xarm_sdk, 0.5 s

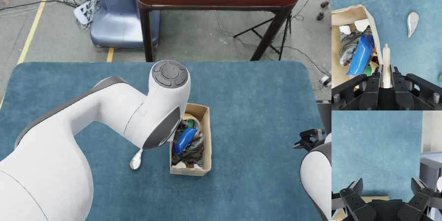R 339 -394 291, 0 -1 -100, -100 3 0, 85. L 469 -36 202, 2 1 -100, 23 97 1, 12. Camera 247 -31 863, 39 0 -92, 1 -100 0
right.set_servo_cartesian([339.3, -393.5, 291.3, 179.7, -0.6, -91.7])
right.set_gripper_position(850)
left.set_servo_cartesian([469.1, -36.5, 202.3, 179.4, 0.9, 166.7])
left.set_gripper_position(120)

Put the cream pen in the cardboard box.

right.set_servo_cartesian([339.4, -393.4, 291.2, 179.7, -0.6, -91.7])
left.set_servo_cartesian([439.3, -101.0, 227.3, 180.0, 0.0, 152.4])
left.set_gripper_position(0)
